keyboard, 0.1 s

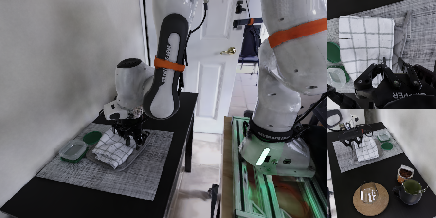R -147 482 495, -12 99 5, 91 13 -40, 38. Camera 521, -3 54 84, 100 5 0

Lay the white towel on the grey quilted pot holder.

-
